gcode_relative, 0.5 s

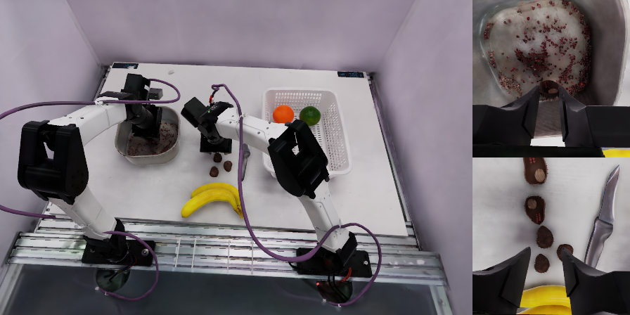R 332 45 51, 45 0 -89, 0 -100 0, 46. L 364 264 70, 42 -2 -91, -5 -100 -1, 29. Camera -164 -49 821, 52 3 -85, 5 -100 -1

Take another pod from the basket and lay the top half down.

T1 G91 G1 X5.8 Y-27.5 Z43.0 A-0.4 B0.2 C0.3 S46.6
T2 G91 G1 X0.3 Y0.5 Z-2.6 A0.4 B8.0 C0.1 S26.6
